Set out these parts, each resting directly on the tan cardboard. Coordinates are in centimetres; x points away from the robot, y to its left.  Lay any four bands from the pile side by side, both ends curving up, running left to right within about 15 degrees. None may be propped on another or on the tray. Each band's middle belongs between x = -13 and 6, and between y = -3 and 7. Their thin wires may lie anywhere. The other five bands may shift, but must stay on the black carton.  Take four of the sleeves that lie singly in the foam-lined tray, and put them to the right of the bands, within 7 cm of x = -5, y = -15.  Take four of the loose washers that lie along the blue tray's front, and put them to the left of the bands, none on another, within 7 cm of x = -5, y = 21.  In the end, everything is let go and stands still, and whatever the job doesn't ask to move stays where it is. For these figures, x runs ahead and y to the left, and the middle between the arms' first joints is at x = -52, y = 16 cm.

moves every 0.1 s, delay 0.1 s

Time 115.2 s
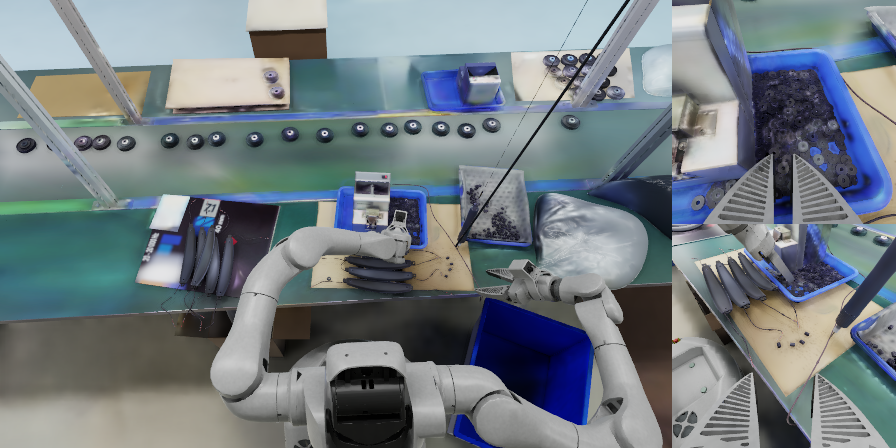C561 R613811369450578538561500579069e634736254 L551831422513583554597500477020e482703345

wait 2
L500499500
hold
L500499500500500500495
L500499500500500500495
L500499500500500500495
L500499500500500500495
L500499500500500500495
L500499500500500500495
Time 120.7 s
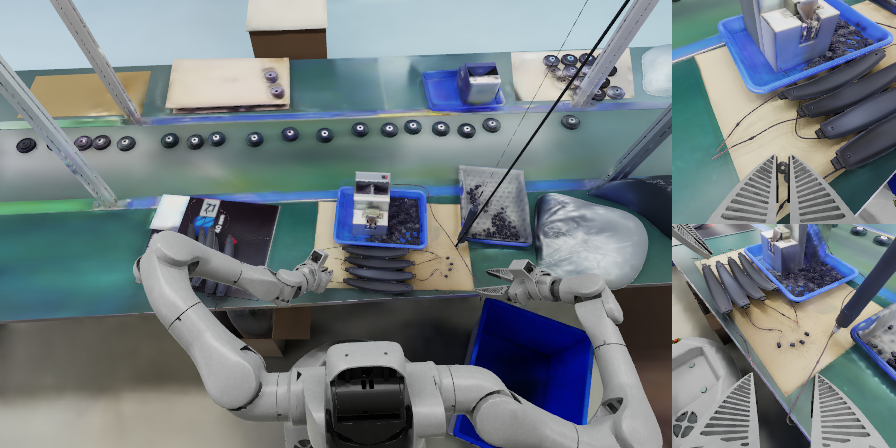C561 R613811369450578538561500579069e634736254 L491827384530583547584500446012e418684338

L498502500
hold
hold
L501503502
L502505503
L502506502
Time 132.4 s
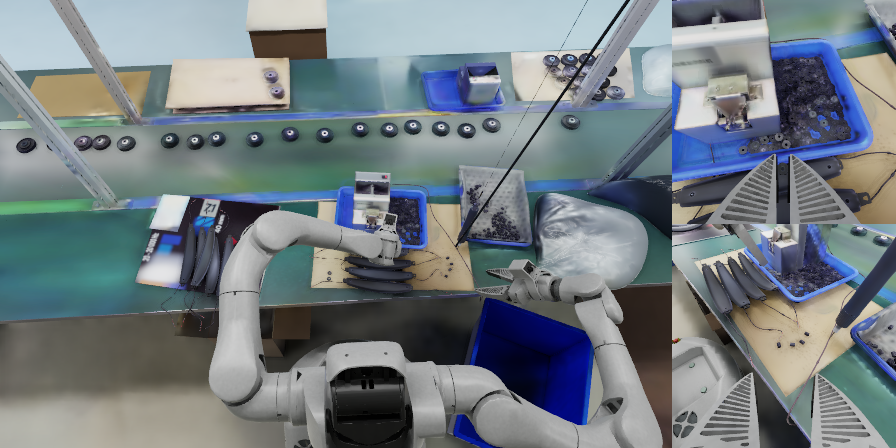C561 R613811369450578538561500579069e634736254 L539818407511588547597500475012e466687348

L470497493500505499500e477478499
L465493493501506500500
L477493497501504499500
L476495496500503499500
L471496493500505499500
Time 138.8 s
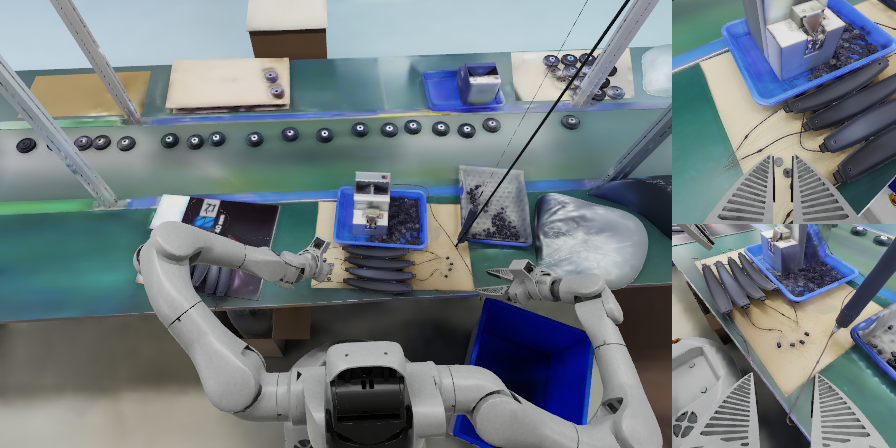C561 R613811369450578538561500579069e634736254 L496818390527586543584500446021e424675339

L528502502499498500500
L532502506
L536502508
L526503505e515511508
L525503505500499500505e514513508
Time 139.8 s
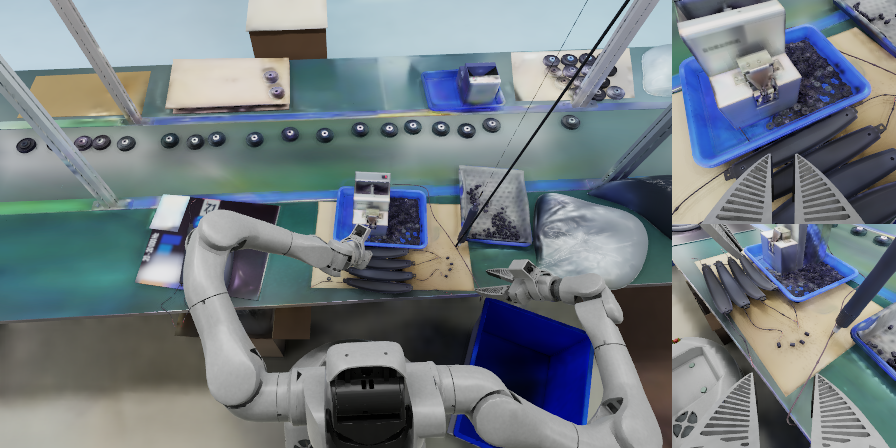C561 R613811369450578538561500579069e634736254 L524818400526586545587500450025e443683347

L536501508
L526503503e518512503
L526503504500499500500e517512503
L530503506
L536502506
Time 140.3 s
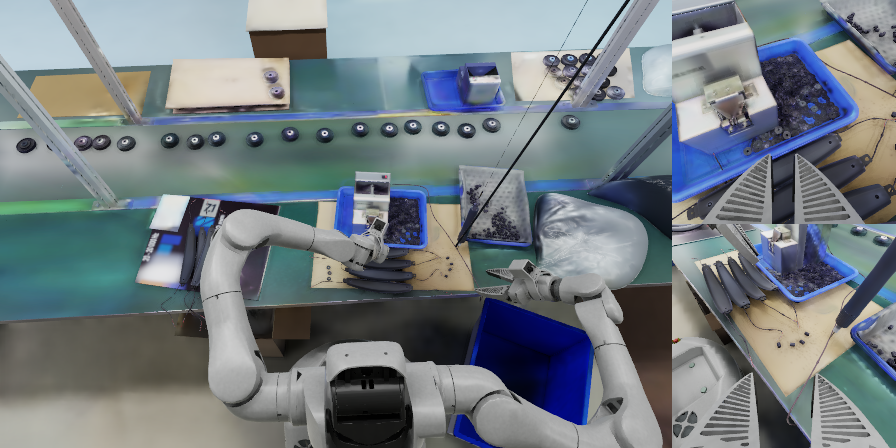C561 R613811369450578538561500579069e634736254 L539817405526585546587500451025e454687349

L526502504500499500500
L527502504500499500506
L532502506500498499506
L537501507
L526503503
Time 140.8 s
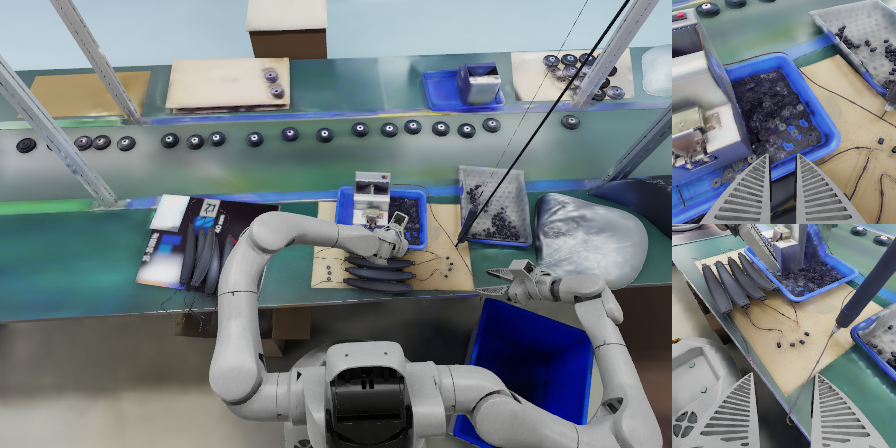C561 R613811369450578538561500579069e634736254 L554817411525584548588500453030e467691349

L522506505
L519508507
L518508507499499500500
L513507503
L508508503
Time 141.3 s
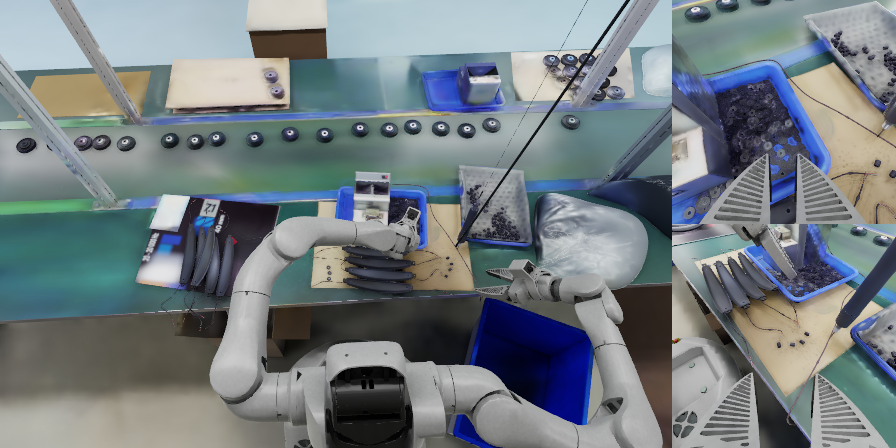C561 R613811369450578538561500579069e634736254 L562819415525584548589501453030e476695347

L504509504
L502509504
L501508503e499511501
L501507503e498511501
L498508502
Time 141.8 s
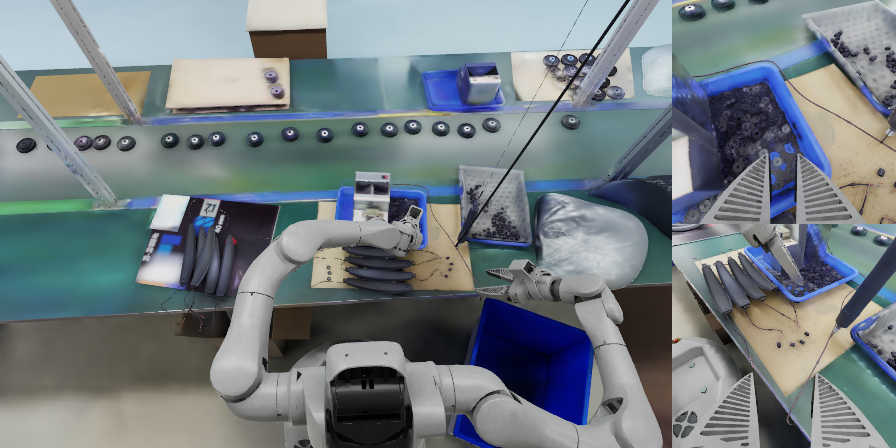C561 R613811369450578538561500579069e634736254 L564822418525584548588500453030e479699346

L499506503
L502505503
L502505502
L500504499
L500502498e496504502
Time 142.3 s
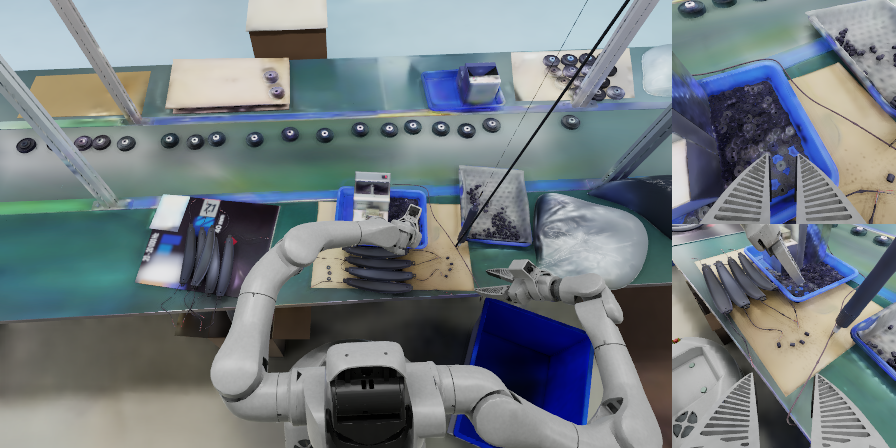C561 R613811369450578538561500579069e634736254 L564824420525584548589500454030e480701346

L500502498
L499503497
L499502499
hold
hold
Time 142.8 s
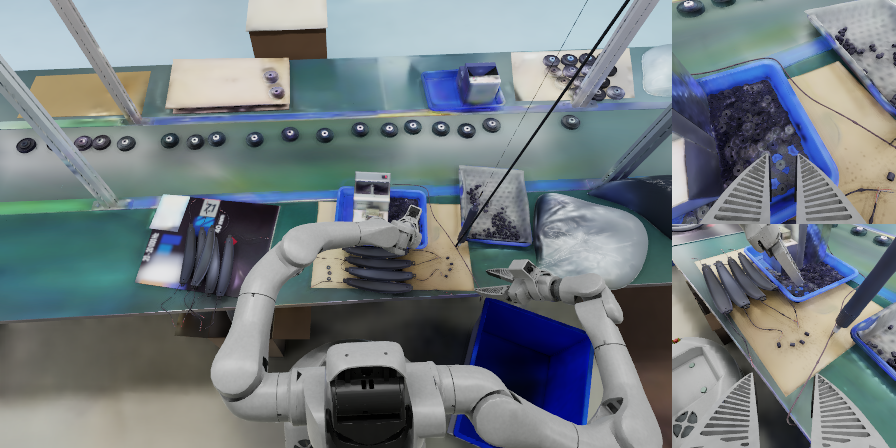C561 R613811369450578538561500579069e634736254 L564824420525584547589500454030e479703346

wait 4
L500504502500500500495
L500508503500500500495
L501511502500500500495
L501511501500500500495
L502507501501500500495
L502506501e498509500
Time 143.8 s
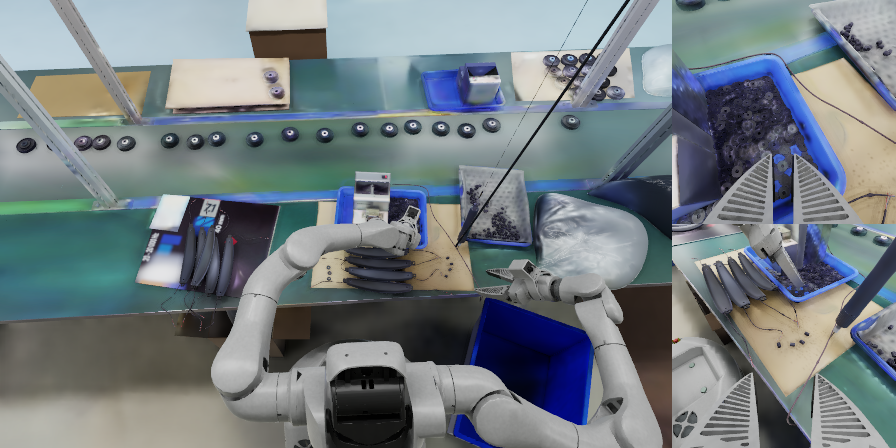C561 R613811369450578538561500579069e634736254 L563828421524585547589500455020e481706346

L502506502e498510500
L499508500
L499506501
L502504501
L502504500
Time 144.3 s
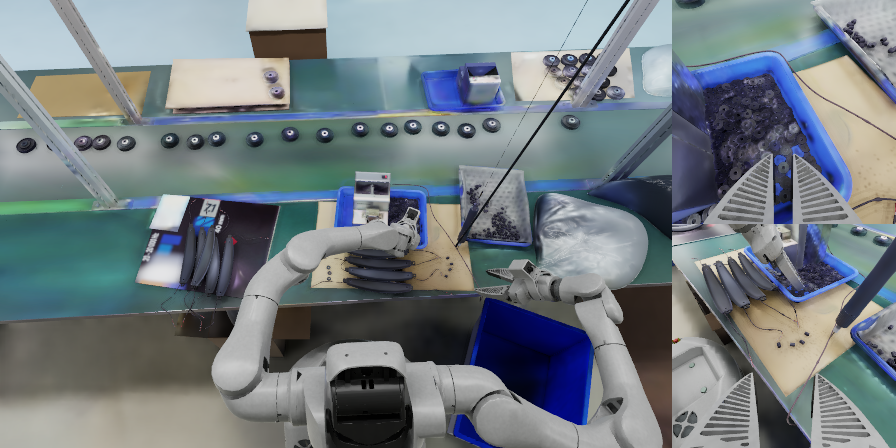C561 R613811369450578538561500579069e634736254 L563830422524584548589500455020e481709345

L501505500
L501503500
L501502500
Le496505501
Le496505501
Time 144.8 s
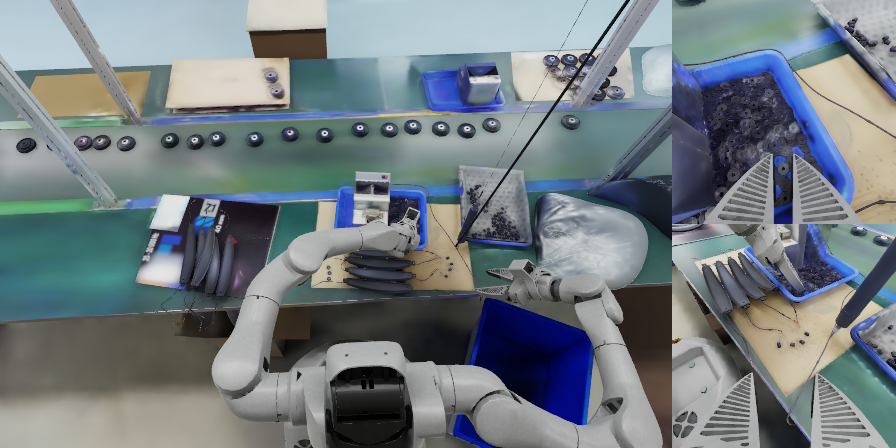C561 R613811369450578538561500579069e634736254 L564831422525584548589500454020e482710345

L498503498
L498501500
hold
hold
hold
hold
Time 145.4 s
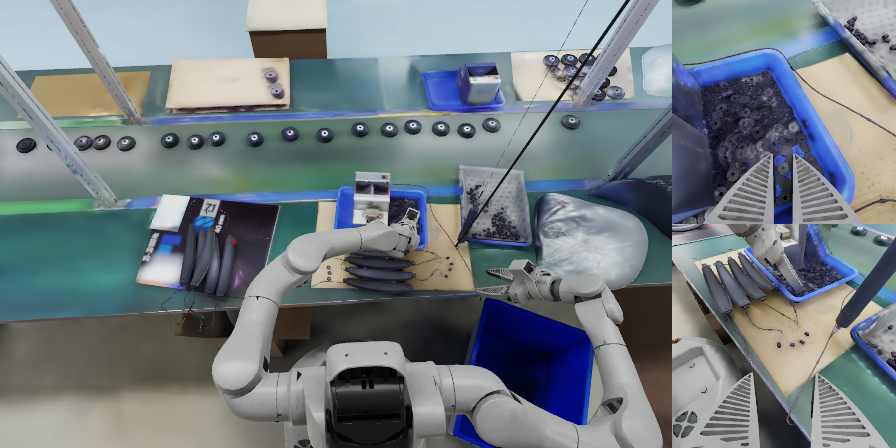C561 R613811369450578538561500579069e634736254 L564832422524584548589500455020e481711345

L501500499500501500495
L501500499500500500495
L501500499499500500495
L500500499499500500495
L500500500500500500495
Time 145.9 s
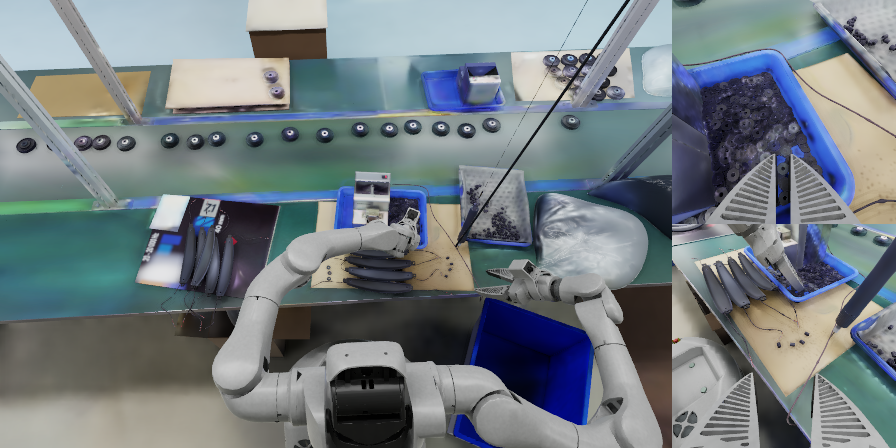C561 R613811369450578538561500579069e634736254 L564832422524584548589500454011e481711345

L500500500500500500495
L500500500500500500495
L500500500500500500495
L500500501500500500495
L500500501500500500509
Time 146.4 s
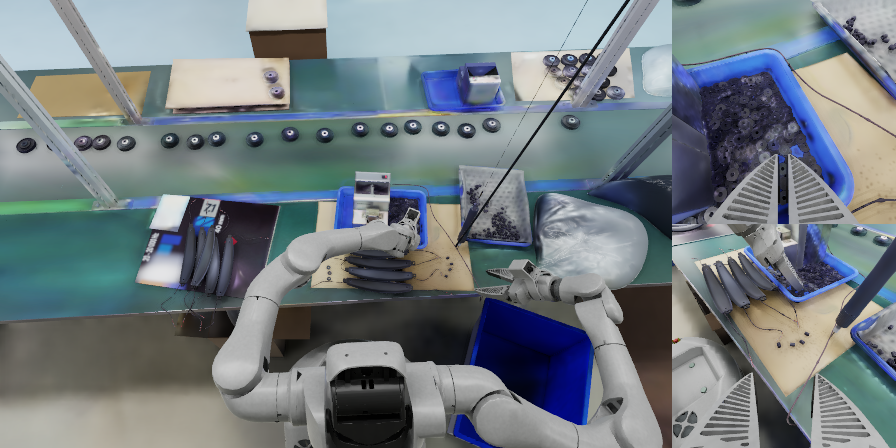C561 R613811369450578538561500579069e634736254 L564832422525584548589500454009e481711345

hold
hold
hold
hold
L500495498
L500490497
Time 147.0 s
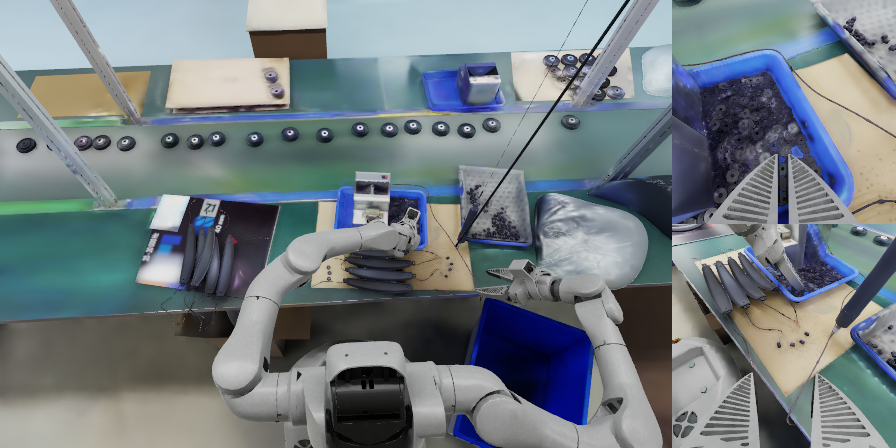C561 R613811369450578538561500579069e634736254 L564831422524584548589500454009e480710345

L499479492
L498470488
L494467481
L489468477e465484511
L477480483e461489510
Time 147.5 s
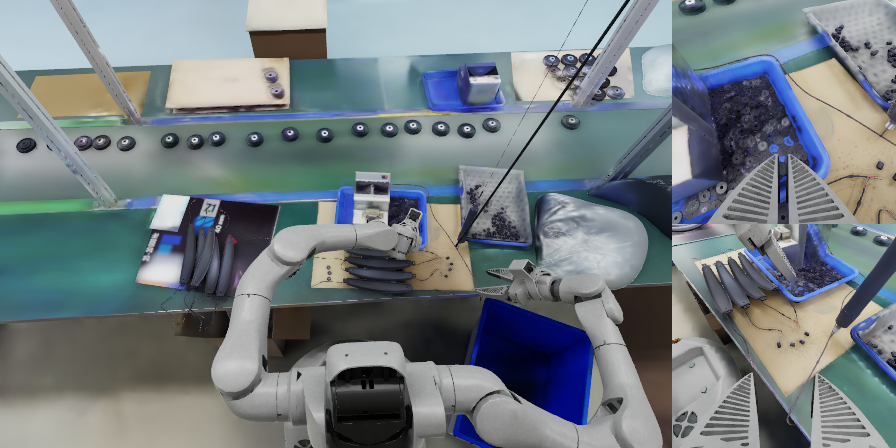C561 R613811369450578538561500579069e634736254 L562819412524585547589500454009e470704349

L467493492500501499500
L461497497
L472496500
L473497500501500500500
L468497498e472488500
